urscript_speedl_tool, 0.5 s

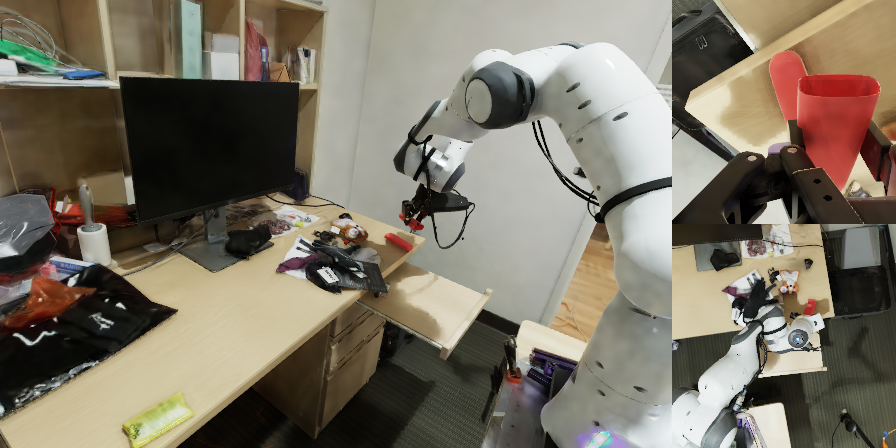R 309 478 1127, -14 92 36, -93 1 -36, 40. Camera 603, 4 42 91, 99 -11 0

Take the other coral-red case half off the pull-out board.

speedl(in_tool([-0.063, -0.127, 0.138, -0.03, 0.01, -0.12]), a=5)
rq_move(254)
